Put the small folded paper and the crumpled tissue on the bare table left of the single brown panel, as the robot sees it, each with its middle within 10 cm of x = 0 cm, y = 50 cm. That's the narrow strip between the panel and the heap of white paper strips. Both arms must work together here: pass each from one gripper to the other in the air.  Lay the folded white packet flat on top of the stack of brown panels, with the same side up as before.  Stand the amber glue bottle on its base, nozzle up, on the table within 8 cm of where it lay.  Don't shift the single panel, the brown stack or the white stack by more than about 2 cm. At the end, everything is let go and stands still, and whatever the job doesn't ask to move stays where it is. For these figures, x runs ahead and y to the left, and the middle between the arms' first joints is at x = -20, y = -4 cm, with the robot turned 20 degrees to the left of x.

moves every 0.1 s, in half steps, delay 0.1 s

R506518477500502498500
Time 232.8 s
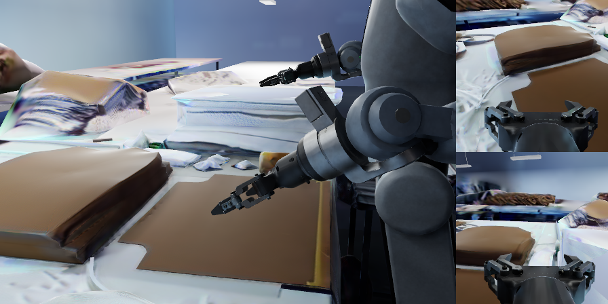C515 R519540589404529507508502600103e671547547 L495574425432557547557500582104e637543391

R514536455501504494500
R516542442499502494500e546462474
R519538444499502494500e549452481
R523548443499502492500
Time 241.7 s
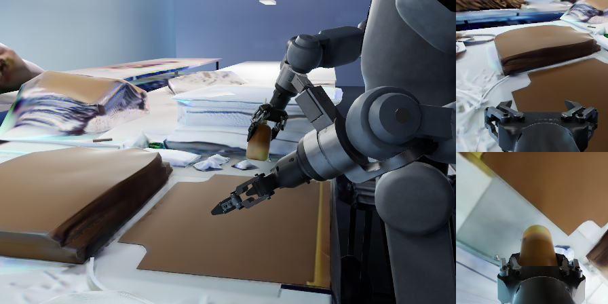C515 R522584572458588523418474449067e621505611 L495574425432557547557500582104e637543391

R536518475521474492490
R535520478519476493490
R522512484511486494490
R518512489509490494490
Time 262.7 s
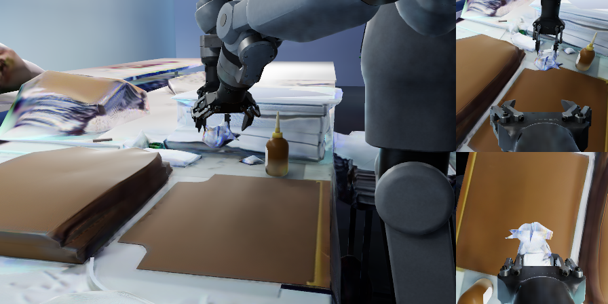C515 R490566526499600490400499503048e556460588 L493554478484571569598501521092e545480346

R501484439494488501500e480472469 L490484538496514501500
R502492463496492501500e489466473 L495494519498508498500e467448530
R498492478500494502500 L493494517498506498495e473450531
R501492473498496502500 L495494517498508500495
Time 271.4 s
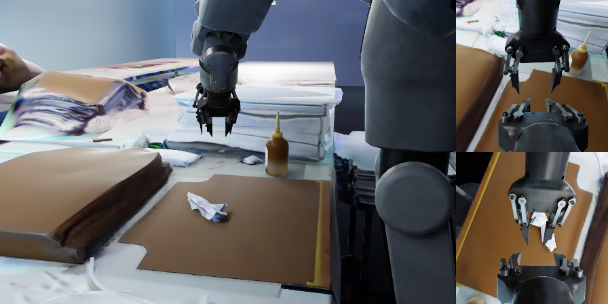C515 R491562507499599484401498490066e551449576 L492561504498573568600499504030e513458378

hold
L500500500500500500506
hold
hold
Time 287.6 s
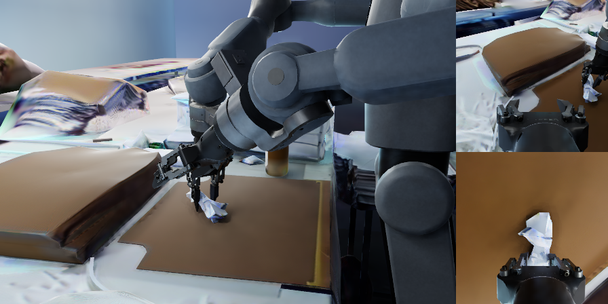C515 R484603492495600507413499450037e530487555 L473563424445561558574502567076e594498341

R500500500500500500494
R500500500500500500494
R500500500500500500504
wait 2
R500484500 L505488528498510498500
R502468502 L512478555498522498500
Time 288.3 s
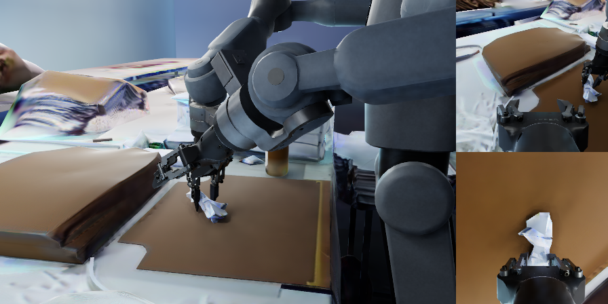C515 R484603492495600507413499450037e530487556 L473563425447562558575502566076e592498341

R498466502 L510476557498522500500
R499462508496506501500e511500529 L511480553498520498500
R504458513494512499500e517502542 L515476562498522498500
R506464513494510499500 L512478555500520500500
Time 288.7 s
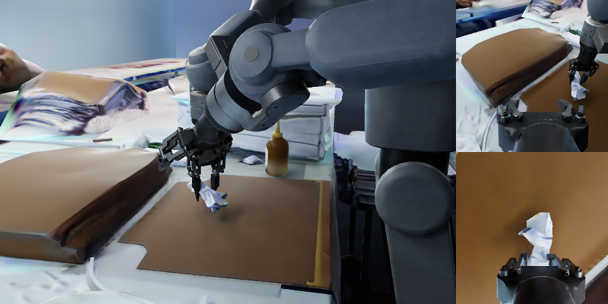C515 R485595494495600505411498454037e531484560 L476558438458563565585503553076e583496340

R508462511496510499500 L514480556500520498500
R506454513493512497500 L517478562498520498500
R502460514494510499500 L514478554498518498500
R503460516494514499500 L518482558500518498500e448480503
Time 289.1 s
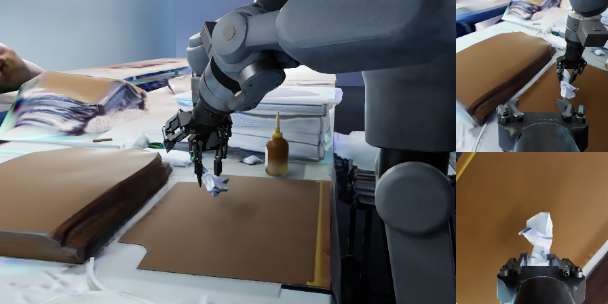C515 R486588496497600502408498461037e534482566 L479554449468564570592502540076e572494340

R507454517491516497500 L519480564498520498500
R503456518494514499500 L518486554498518498500
R505458517494516499500 L520484555500516498500
R509454517491518497500 L521484561498518498500
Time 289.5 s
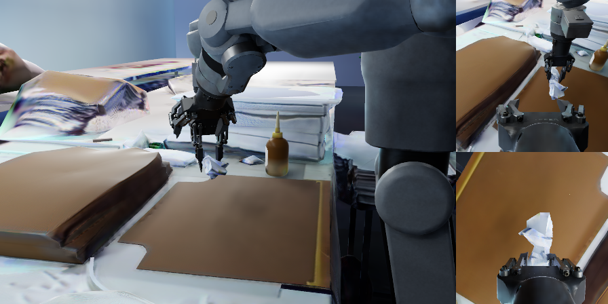C515 R487581499498600497405498470037e538479572 L482551460477565572596501529077e562490341

R503456520492516499500e524468530 L518484556498516500500
R505456519492516499500e525462528 L520484555500514500505
R506456523494516499500 L520486555498514498505
R504460522494514499500 L520486555498516498500
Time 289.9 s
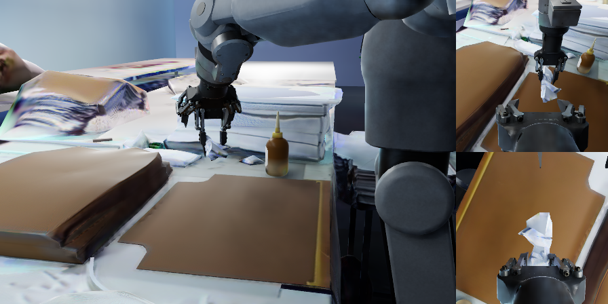C515 R489571503500600491401498484037e543474578 L487548473487567574599500516080e550487344

R502476510496508499500 L509490531500510500500
R501480508496508501500e514470508 L506494521500506500500
R504478510496508499500e516464509 L509492527500506500500
R499476516498508500500 L509492529498506500500
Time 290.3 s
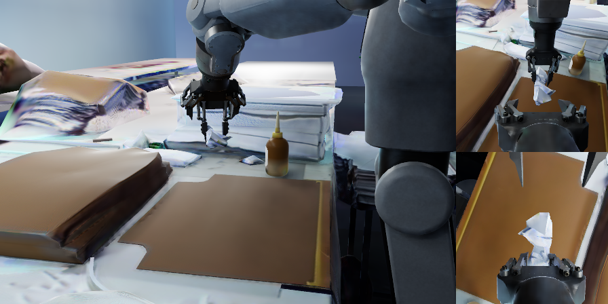C515 R490567504500599488401499490037e546471581 L489547479492567574599500511081e543485347

R502482510498506500500 L508494521498506500500
R501486508498506500500 L505494517
R501486504e510466498 L502496512500504498500
R501488506498504500500e509458494 L502496512
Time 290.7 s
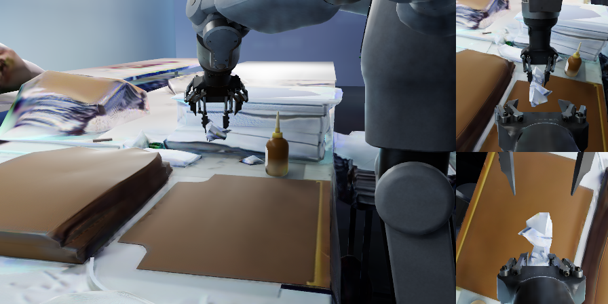C515 R491564506500599485400499495037e548467582 L491546484496567574600500506081e538484349

R497488509 L502496510
R501490506498502500500 L504496510500502500500
R501490504498504498500 L506496511
R499492504e506464491 L503496508e491484506
